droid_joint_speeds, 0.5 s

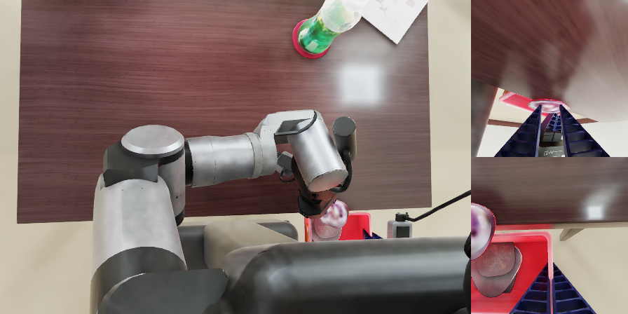R joints 61 -22 18 -114 6 13 -73, 19 -259 -31, 52 1 -85, 1 -100 0, 5. L joints -42 11 -75 -86 62 62 -33, 85 -149 13, -35 -40 -85, 75 -66 0, 28. Camera 143 212 865, 6 -18 -98, -2 -98 18

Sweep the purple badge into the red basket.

[0.00, 0.00, 0.00, 0.00, 0.00, 0.00, 0.00, 1.00, 0.00, -0.07, -0.03, 0.03, -0.05, -0.01, -0.06, 0.74]
